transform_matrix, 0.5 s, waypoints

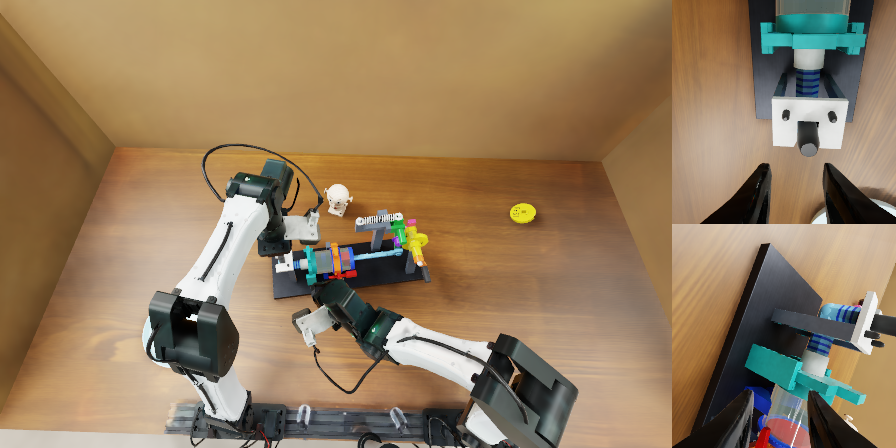R 272 89 97, 55 53 -64, 51 40 76, 32. L 355 180 168, 6 -2 -100, -98 -18 -6, 30. Camera 12 40 895, 49 1 -87, 3 -100 0
right matrix: -0.658 0.509 0.555 0.272 0.751 0.398 0.527 0.089 0.047 0.763 -0.644 0.097; gripper: 0.032
left matrix: 0.174 -0.983 0.061 0.355 -0.984 -0.175 -0.016 0.180 0.026 -0.057 -0.998 0.168; gripper: 0.030

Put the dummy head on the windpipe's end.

right matrix: -0.659 0.508 0.555 0.271 0.751 0.398 0.527 0.089 0.047 0.764 -0.644 0.097; gripper: 0.033
left matrix: 0.628 -0.718 0.300 0.458 -0.724 -0.680 -0.112 0.118 0.285 -0.146 -0.947 0.175; gripper: 0.095
